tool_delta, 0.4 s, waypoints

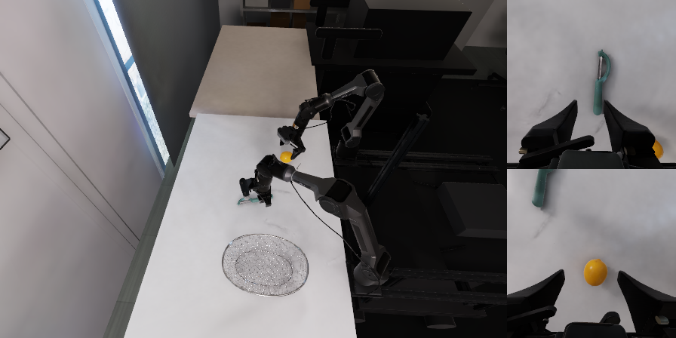R 163 906 832, -27 95 -12, -46 -2 89, 92. L 32 920 589, -8 99 7, -27 -9 96, 45. Camera 1001, 0 78 62, 100 0 0

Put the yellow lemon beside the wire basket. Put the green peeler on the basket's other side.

R478509490503498499501 L493514508502497499501
